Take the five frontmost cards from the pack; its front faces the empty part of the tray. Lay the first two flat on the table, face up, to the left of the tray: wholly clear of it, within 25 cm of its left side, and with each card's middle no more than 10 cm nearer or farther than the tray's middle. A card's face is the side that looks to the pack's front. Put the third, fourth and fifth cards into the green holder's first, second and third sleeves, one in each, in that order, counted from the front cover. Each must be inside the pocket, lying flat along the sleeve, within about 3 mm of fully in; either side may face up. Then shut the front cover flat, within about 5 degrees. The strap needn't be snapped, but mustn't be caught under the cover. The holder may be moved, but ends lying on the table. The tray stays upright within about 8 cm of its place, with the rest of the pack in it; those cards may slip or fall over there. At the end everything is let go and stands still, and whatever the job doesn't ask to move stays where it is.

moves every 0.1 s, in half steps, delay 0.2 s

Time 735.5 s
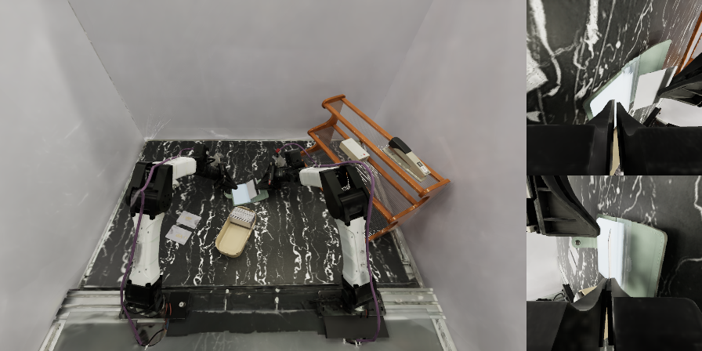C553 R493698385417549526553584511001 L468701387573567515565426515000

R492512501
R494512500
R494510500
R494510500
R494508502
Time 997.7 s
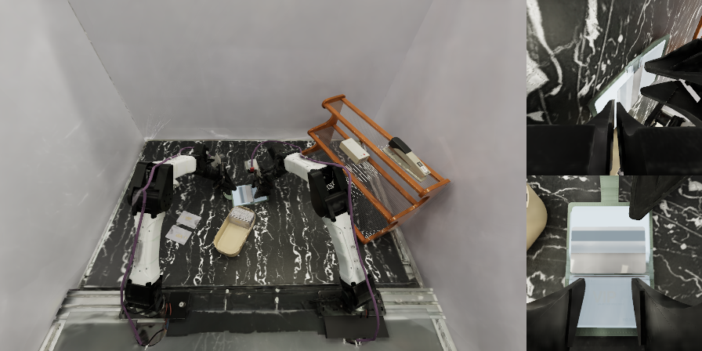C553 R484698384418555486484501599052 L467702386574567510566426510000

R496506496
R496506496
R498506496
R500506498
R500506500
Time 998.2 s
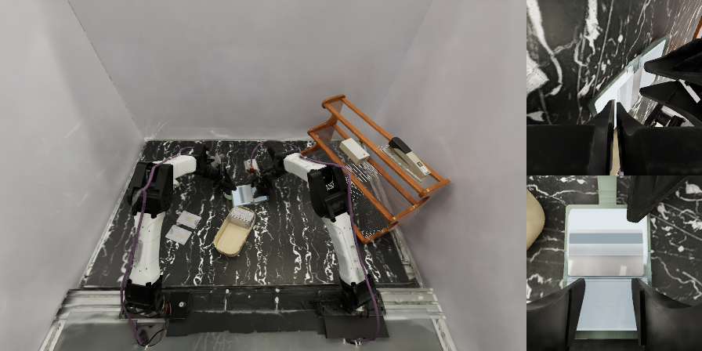C553 R483698384417554486484501599052 L467702386574567510566426510000

R502506500
R502506500
R502506500
R502506500
R502506500
R502506500
R502506500
R502504500
R498504500
R496504498
R492504497
R488504497
R484504495
R480502495
R480502497
R478500498
R474500496
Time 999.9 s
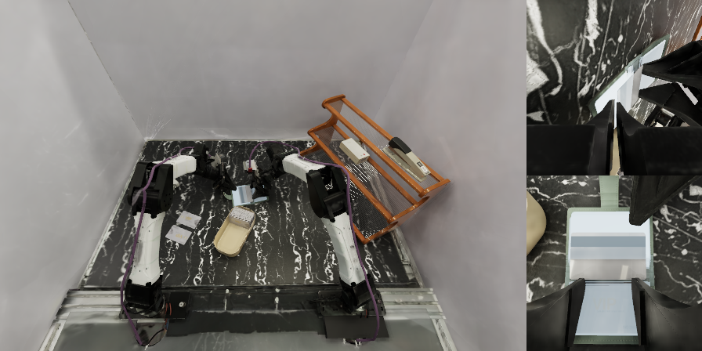C553 R482699383418555485484502599052 L467702386574567510566426510000

R470498496
R472498496
R474498496
R474498496
R474498496
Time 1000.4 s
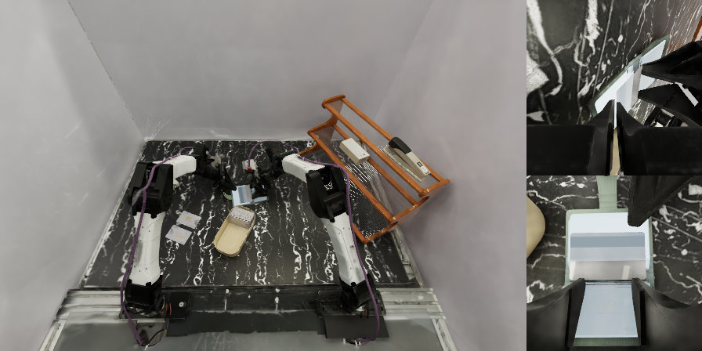C553 R482699383418555486485503599052 L467702386574567510566426510000

R476498496
R478500496
R484500497
hold
R506500506
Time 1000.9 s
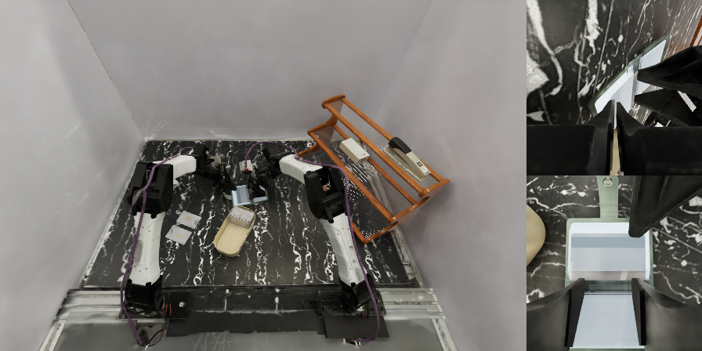C553 R478699382418555485483501599052 L467702386574567510566426510000

R506500504
R504500504
R504500504
R504500504
R504500504
R504500504
R504500502
hold
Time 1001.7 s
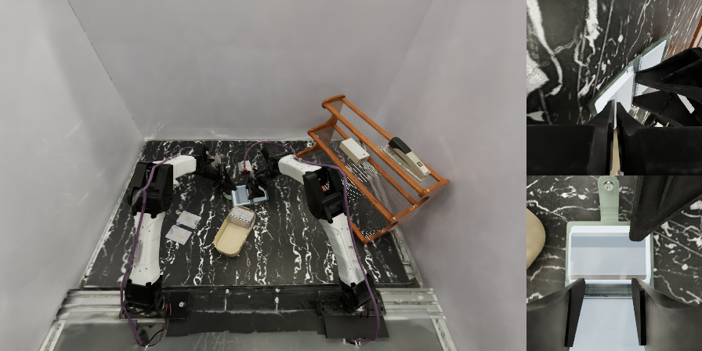C553 R478699382418555486484501599052 L467702386574567510566426510000

R502496500
R502496500
R502496500
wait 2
R500496498
R500496498
R498496498
R496496496
R496496496
R496496498
R496496498
R496496498
R496496498
R496496498
R496496498
R496496500
R496496500
R496496498
R496496500
R496496500
R496496500
R496496500
R498496500
L500502500
R500498500 L500500500
R504498504 L498498500
R506498506
R508498505500502500500 L498488500
R508498505 L498480500
R508500505 L498472500
R508500505 L498464500
R508500505 L494460500498500500514
R508500505 L492454503500500500505
R508500505 L484452503502500498508
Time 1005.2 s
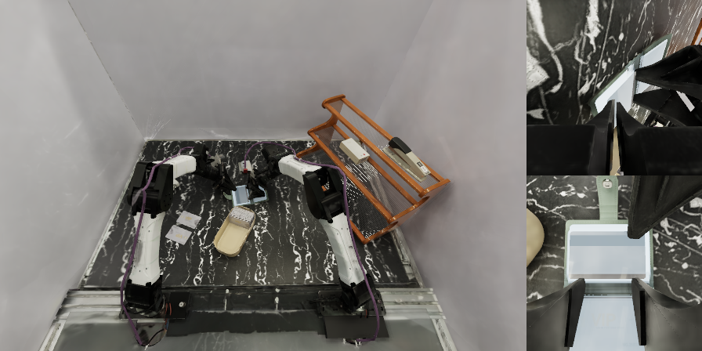C553 R478699382418555486484502599052 L467702385573568510567426511000

R508500505 L474456502
R508500505 L468450504506498494509
R506500504 L466448506505498492506
R506502502 L479438513509498485500
R506502502 L489440517509498485506
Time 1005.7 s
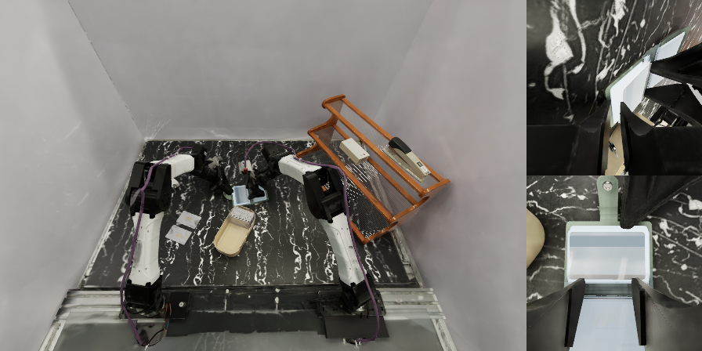C553 R478699382417554485484501599052 L462703383569572507571431512010

R506502502 L495446518511498485506
R506502502 L501446518511498485505
R506502502 L501454518509498487507
R506502502 L501460518509498487506
R504502502 L501464518509498487505
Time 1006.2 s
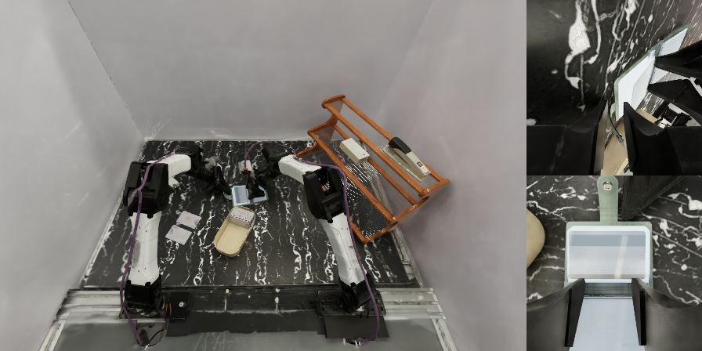C553 R478699382417554485484501599052 L460703382569572507571430513017

R504502500 L501466518507496489500
L501466518507496489500
L501466518507496489500
L501466518507496489500
L501466518507498489500
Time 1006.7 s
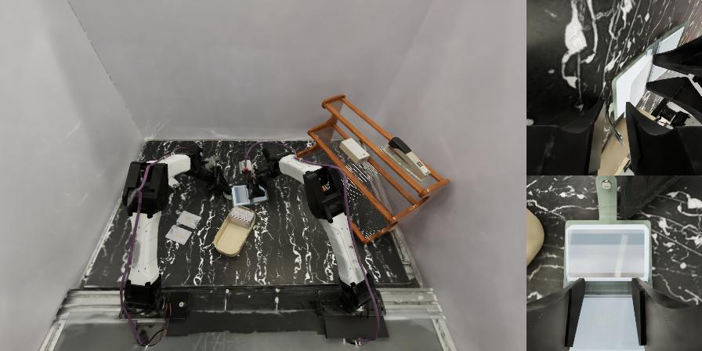C553 R478699383417554486484501599052 L460703382570571507570429512021

L501466518507496489500
L499468518507496491500
L499468518507496491500
L501470516508498493500
L505470514508498493500
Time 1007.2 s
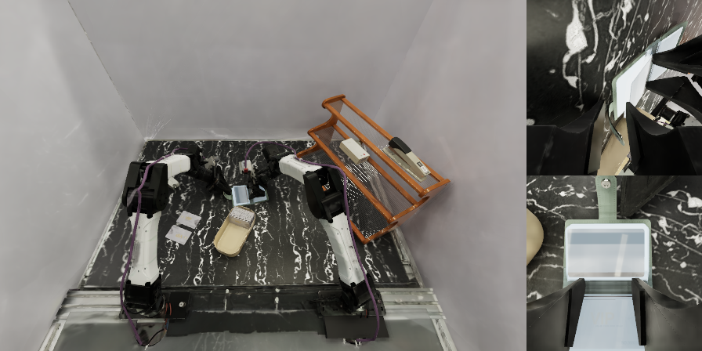C553 R479699383417555486484501599052 L460702383571570507569429513022

L511472509506500494500
L512472505504502494500
L512478501502502494500
L512486499
L510488499
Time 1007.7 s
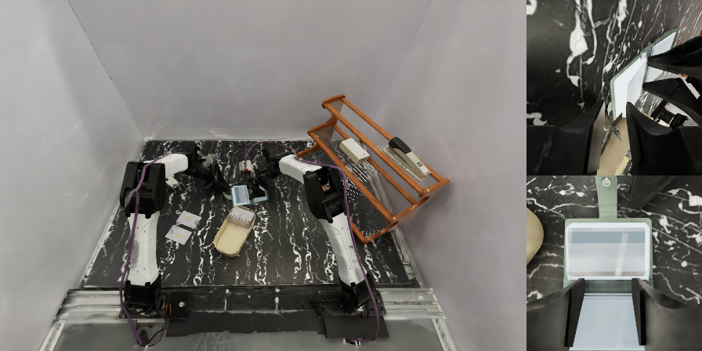C553 R479699383418555486484502599052 L458700385571569511568428512022

L510490499
L506492500
L504494502
L502496502
hold
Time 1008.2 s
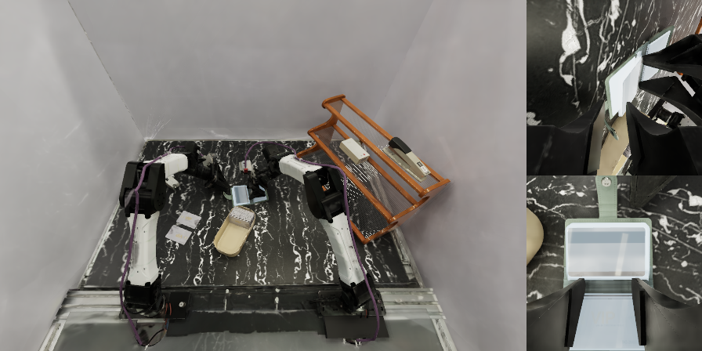C553 R479699383418555486484502599052 L459699385573568511567426511022

hold
L498504496
L500504496
L500504498
L500504498
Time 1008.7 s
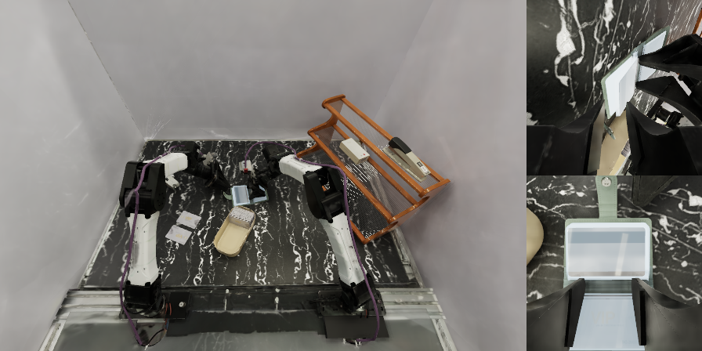C553 R479699383418555486484502599052 L459698385573567511566426511022

L498504500
L498504500
L500504500
L508504499
L512504499
L512504499
L514504501
L516506501502502502500
L518506503
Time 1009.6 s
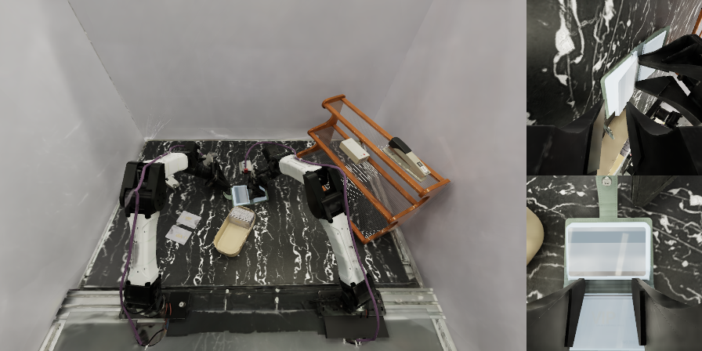C553 R479699383418555486484502599052 L460698385573567510566426512022

L518506505
L519508507
L519508509
L513508509
L509510509
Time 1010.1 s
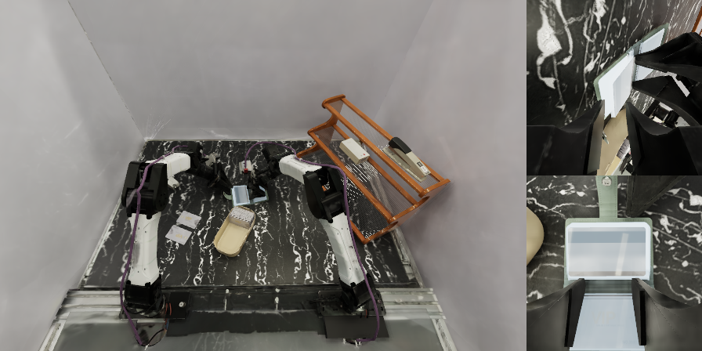C553 R479699383418555486484502599052 L462698384573567509566426512022

L505510510
L503510510
L505510508
L503510508
L503510508
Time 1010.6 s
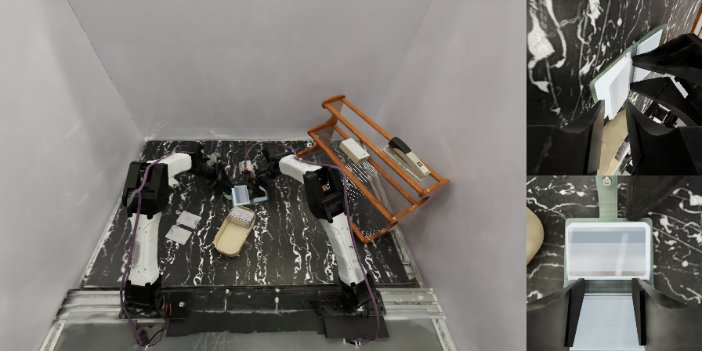C553 R479699383418555486484502599052 L463698384574567509566426512022

L502510504
L500510502
L498510500
L498508500
L498508498
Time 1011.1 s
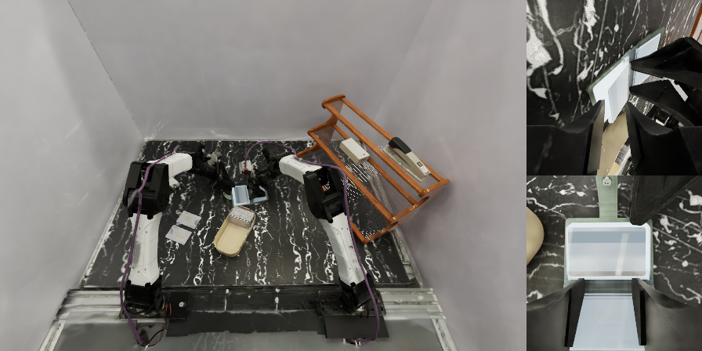C553 R479699383418555486484502599052 L464698385573567511567426510022

L498508498
L498506498
L500506498
L500506498
L500506498
L500506498
L500504498
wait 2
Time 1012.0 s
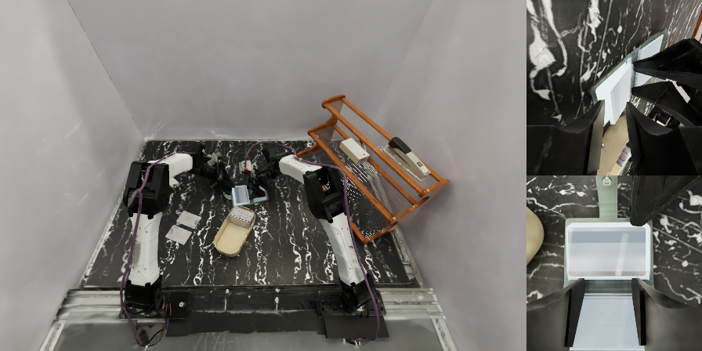C553 R479699383418555486484502599052 L464699385573568511567427510022

hold
L504498500
L508498501
L512500503
L516500503
L518500505
L516498505
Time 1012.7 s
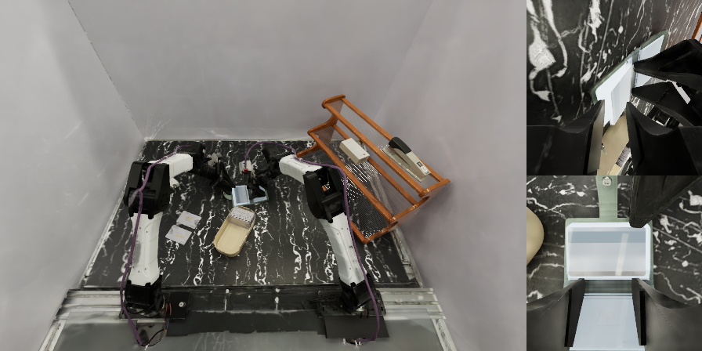C553 R479699383418555486484502599052 L464699385573568510567427511022

L517498509
L515498509
L513498509
L509498507
L505498508
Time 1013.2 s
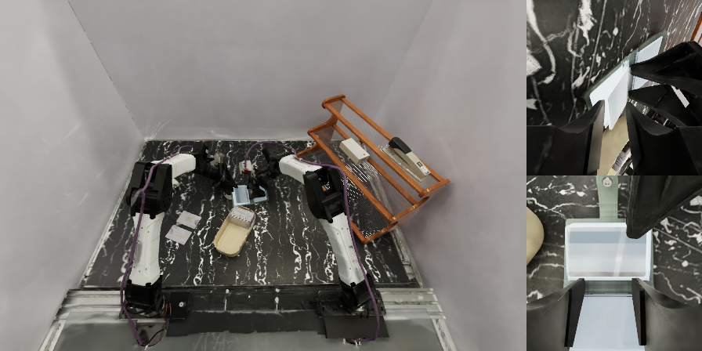C553 R479699383418555486484502599052 L467700385573568509567427512022

L503498508
L503498508
L503498508
L502498506
L502498504
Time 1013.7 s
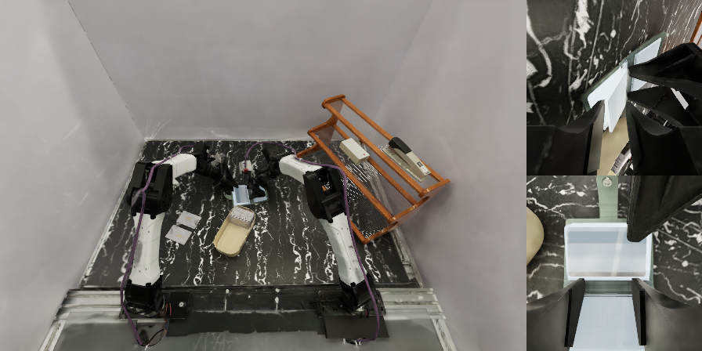C553 R479699383418555486484502599052 L467700385573568510567427512022

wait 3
R506492500
R512484499498500498500
R518474505504500496500
R521470511510502495500
R525460508527502490500 L498500498
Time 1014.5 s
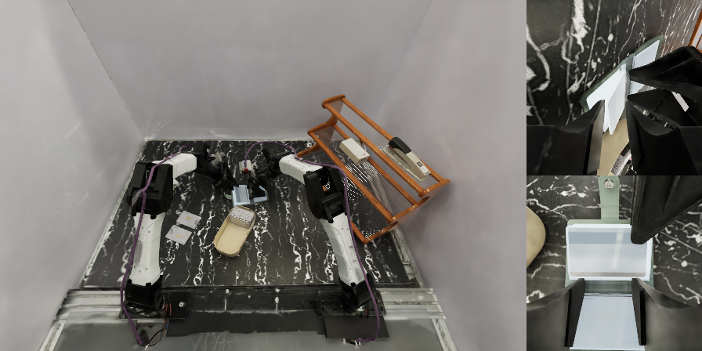C553 R479698382418555485484502599052 L468699386573568511567427511022

R528456502539504485500
R533454488547502479500
R532448492554502476500
R523452488554500474495
R521460485552500472495
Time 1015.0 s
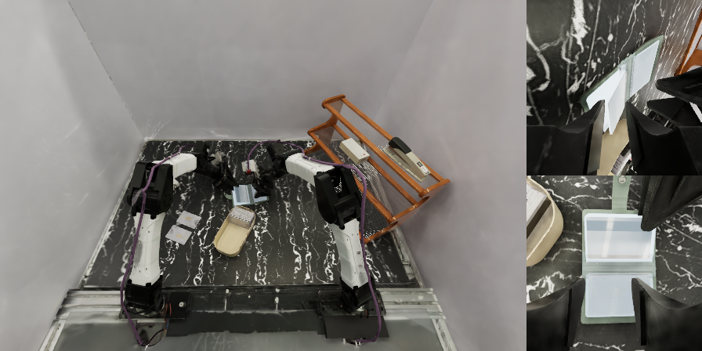C553 R486688378422563496486488598052 L468699386573568511567427511022

R513472487548500473495
R509482489546502473500 L498500496
R495492486544504473500 L506488496496500500500
R485498481544504471500 L512478495494500500500
R472500470546504469500 L520468499
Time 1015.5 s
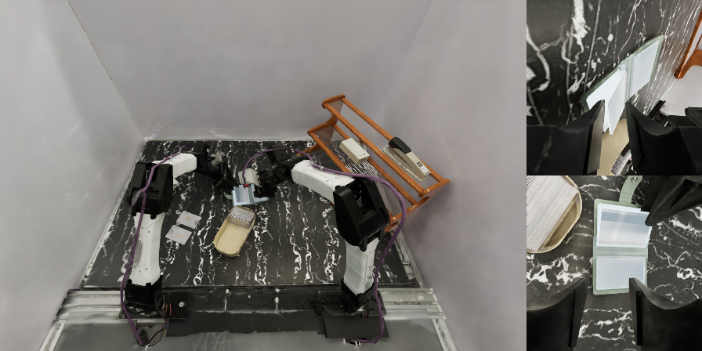C553 R488679369432573513480466592046 L468699386573568511567427511022

R465500464548506467500 L528458502
R465500458548506465500 L536460503498498500500
R467500458548506463500 L540464503
R471500460546508463500 L538474503
R473500460546510463500 L535474508
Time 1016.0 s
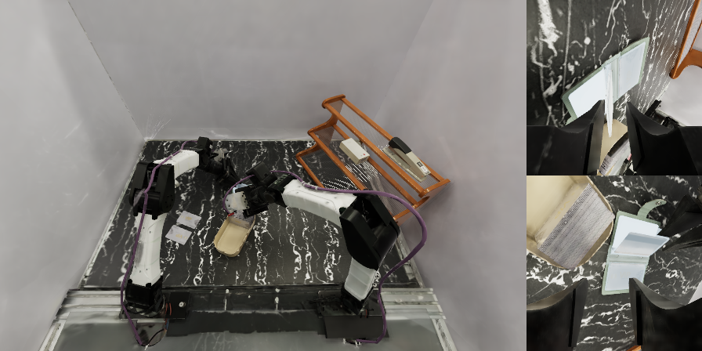C553 R481679355445579525467452581046 L472695387573568510567426511022

R471500458542508463500 L531482510
R475502460538508465500 L524492506
R486506477530510470500 L518500503
R485512491524510474500 L520506503496500502500
R480518499521508479500 L520506503
